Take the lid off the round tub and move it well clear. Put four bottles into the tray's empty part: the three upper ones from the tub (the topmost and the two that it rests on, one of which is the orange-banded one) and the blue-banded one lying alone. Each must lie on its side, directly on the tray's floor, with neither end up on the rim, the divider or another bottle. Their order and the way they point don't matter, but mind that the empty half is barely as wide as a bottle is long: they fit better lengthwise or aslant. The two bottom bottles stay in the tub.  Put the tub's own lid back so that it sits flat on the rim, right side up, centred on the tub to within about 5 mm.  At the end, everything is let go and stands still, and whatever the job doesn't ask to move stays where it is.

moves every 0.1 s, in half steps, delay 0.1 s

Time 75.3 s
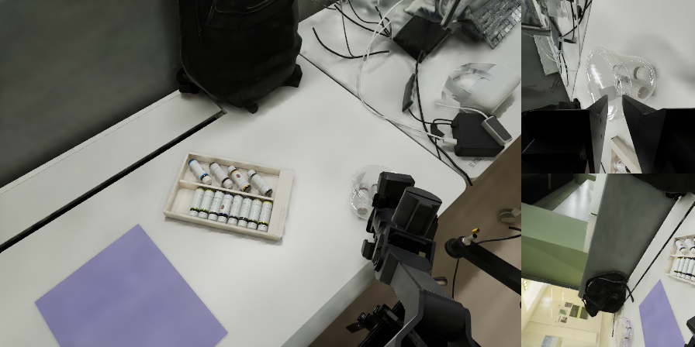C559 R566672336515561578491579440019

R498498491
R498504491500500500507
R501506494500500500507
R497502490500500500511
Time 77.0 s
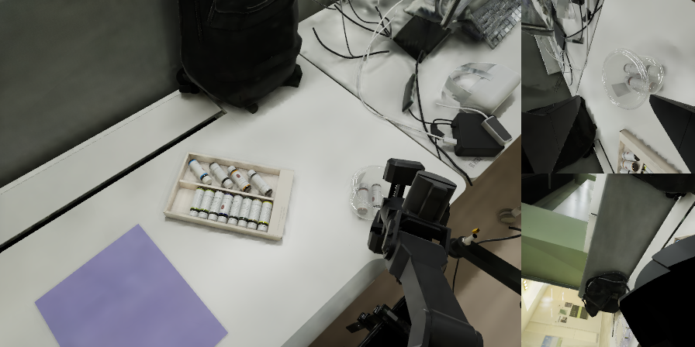C559 R567661336514564576490577437084

R509494534481502505500
R509492534478500505500
R508494529477500506500
R507490525477500503500
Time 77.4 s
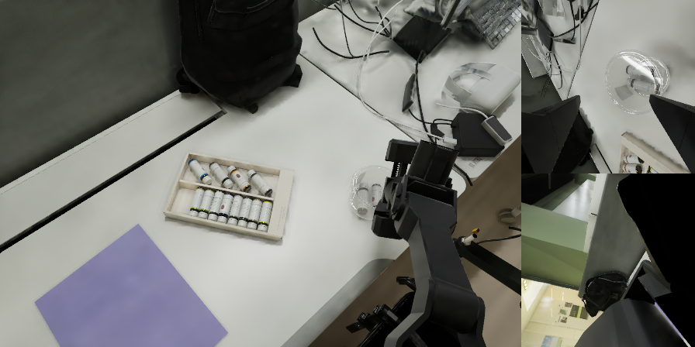C559 R568660343512574566488567427084

R503490520477500503500
R500488516480500503500
R499488511483500504500
R499492506484500503500
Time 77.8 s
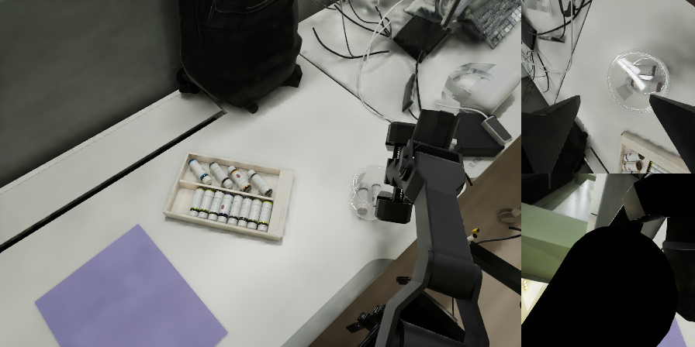C559 R569658347510583554486555418084

R500494503488500502500
R498496501493500501500
hold
hold
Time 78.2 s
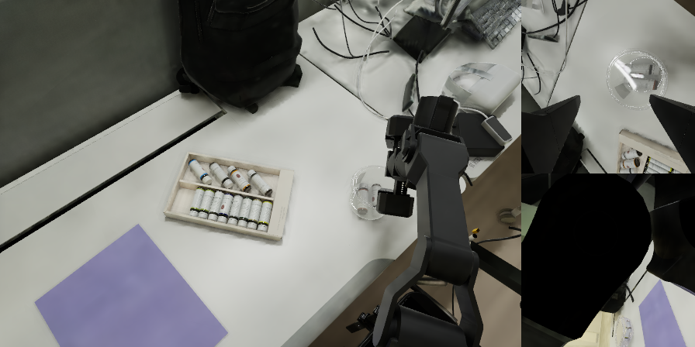C559 R569657347509587548486549414084

hold
hold
hold
hold
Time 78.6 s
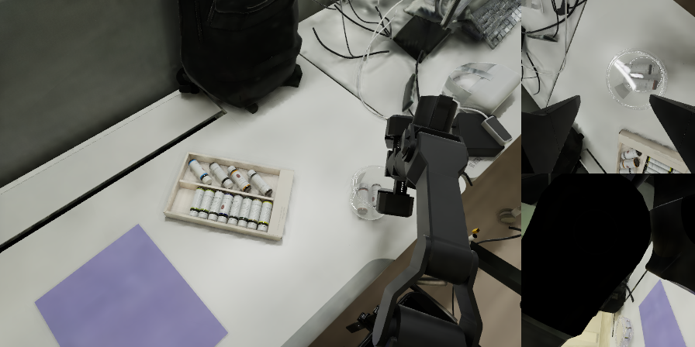C559 R568657347509587548486549414084

hold
hold
hold
hold
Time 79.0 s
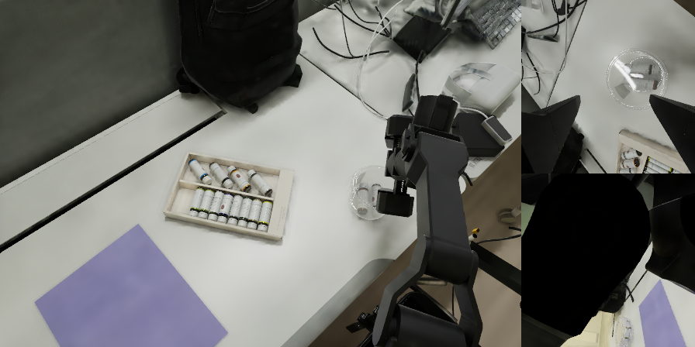C559 R568657348509587548486549414084

hold
hold
hold
hold
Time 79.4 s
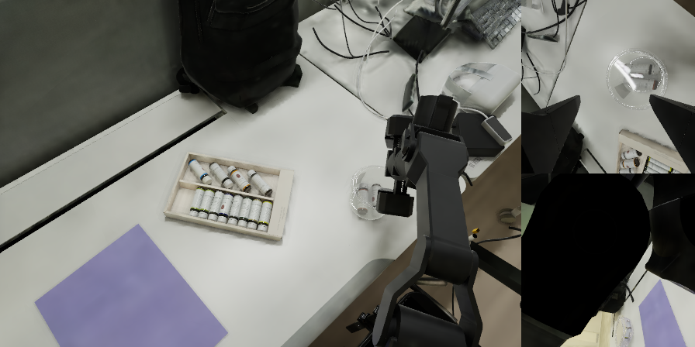C559 R568657348509587548486549414084

done
